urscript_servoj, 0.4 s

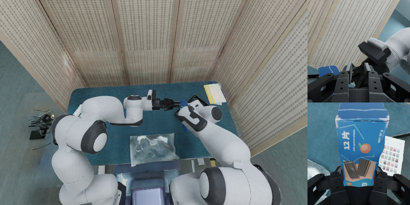R joints 11 -23 -18 -163 36 162 -114, 436 -289 221, 44 24 -87, 48 -88 0, 48. L joints 7 17 -35 -125 -103 109 68, 455 -210 343, -8 -100 4, -86 9 50, 24. Camera -80 -40 1192, 55 -2 -84, -4 -100 0
servoj([0.1864, -0.4002, -0.3188, -2.8407, 0.6283, 2.8297, -1.9945]) # right
rq_move(112) # right
servoj([0.1301, 0.2893, -0.6088, -2.1857, -1.7904, 1.9001, 1.1903]) # left
rq_move(184) # left

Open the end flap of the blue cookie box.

rq_move(113) # right
servoj([0.1325, 0.3475, -0.5879, -2.1662, -1.7541, 1.8961, 1.2175]) # left
